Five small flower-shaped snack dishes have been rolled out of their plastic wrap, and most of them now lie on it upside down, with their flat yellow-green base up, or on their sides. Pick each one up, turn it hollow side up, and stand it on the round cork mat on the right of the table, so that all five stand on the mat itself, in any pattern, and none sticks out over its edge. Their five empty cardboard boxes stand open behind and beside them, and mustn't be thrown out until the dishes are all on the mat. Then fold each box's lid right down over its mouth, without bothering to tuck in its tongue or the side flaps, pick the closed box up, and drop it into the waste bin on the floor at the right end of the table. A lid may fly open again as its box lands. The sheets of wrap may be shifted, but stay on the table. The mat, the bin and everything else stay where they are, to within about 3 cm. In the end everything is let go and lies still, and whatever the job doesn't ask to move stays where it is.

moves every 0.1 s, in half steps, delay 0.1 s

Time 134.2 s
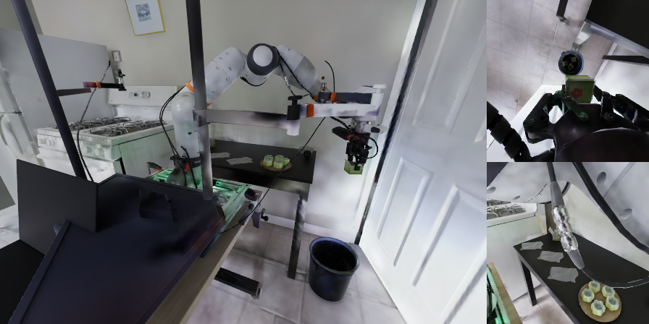C522 R629590449501600500505500600068e516483454

R496482499499502502507
R496486499
R494492498
R494494498
R494496498
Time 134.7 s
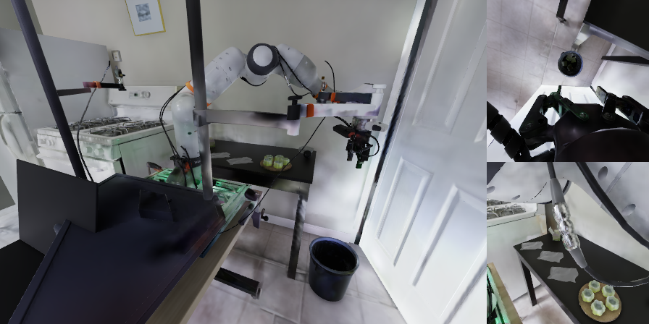C522 R630589449500600501504499600079e516483453

R494496498
R494498498
R494498498
R494500498
R494500498
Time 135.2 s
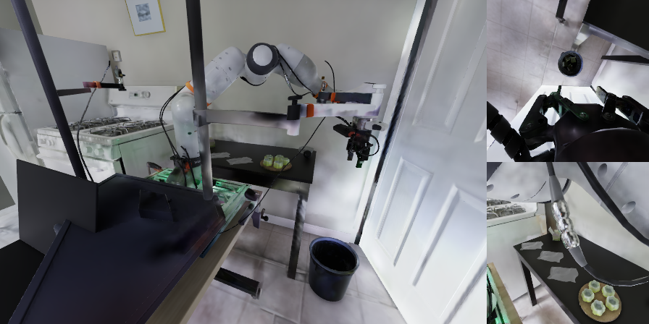C522 R630588449500600501506499600079e516483453

R494502500
R494502500
R496500501
hold
hold
hold
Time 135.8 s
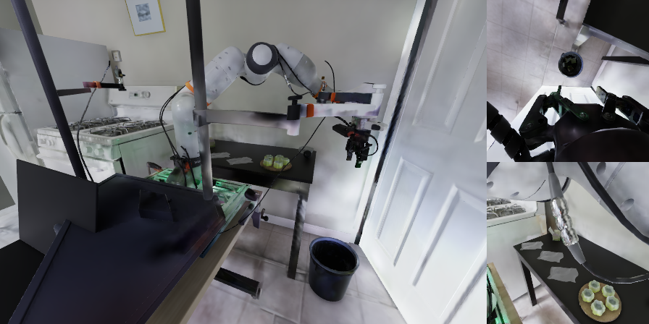C522 R629588449500600500506500600079e515482454

hold
R503502499
R503502499
R504502499
R504502499
R504502499
R504502499
R504502499
R504502499
R488500511501498498460
R472500520501498498460
R434498545502494501460
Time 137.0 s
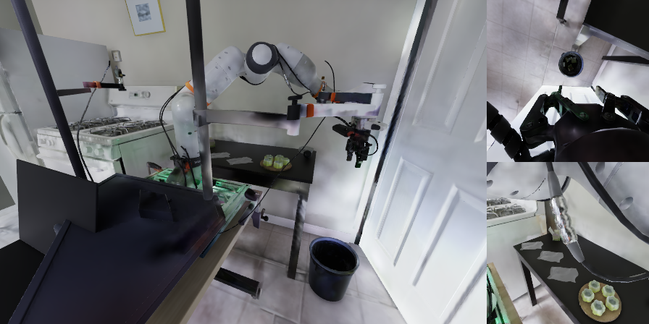C522 R628588449500600500505500600072e514481454

R399492567502490501460
R362486588502480501460
R334482602502472501460
R314480605502464501460
R305478604502460501468
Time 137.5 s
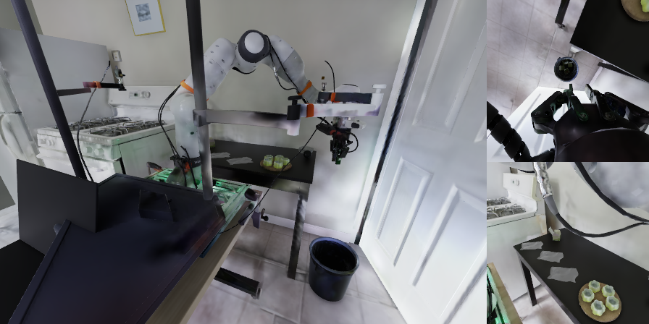C522 R612589464500600499496501600028e505470460

R305478600502456501477
R307478599504452501486
R312478598504448501494
R316476598504448499500
R321476597504446499500
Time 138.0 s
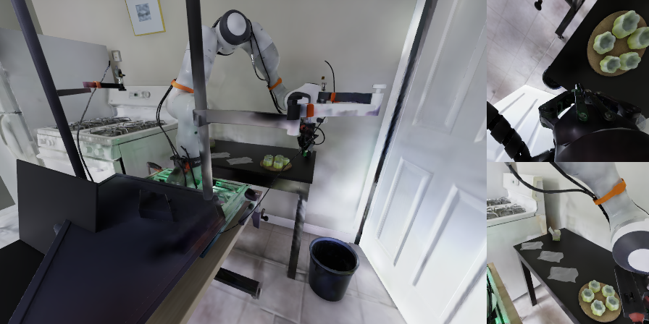C522 R578587485499600498469501595000e485454462

R325476596504446499500
R330476596505444498500
R334476595505444498500
R336476596505444498500
R340476597504444499500
